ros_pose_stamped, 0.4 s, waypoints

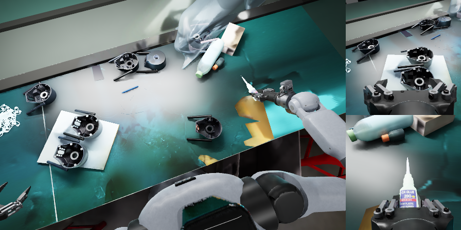R 407 -551 58, 64 9 -77, 13 -99 -1, 37. L 300 577 258, 71 -37 -60, -48 -88 -2, 90. Camera 133 27 978, 31 -11 -95, -34 -94 0
right_pose: {position: {x: 0.4066, y: -0.5505, z: 0.0579}, orientation: {x: -0.937, y: -0.062, z: -0.341, w: 0.028}}
right_gripper: {position: 0.0368}
left_pose: {position: {x: 0.3003, y: 0.5770, z: 0.2580}, orientation: {x: 0.866, y: -0.226, z: 0.435, w: 0.102}}
left_gripper: {position: 0.0898}

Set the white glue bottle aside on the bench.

right_pose: {position: {x: 0.5024, y: -0.5800, z: 0.0571}, orientation: {x: -0.938, y: -0.061, z: -0.342, w: 0.024}}
right_gripper: {position: 0.0000}
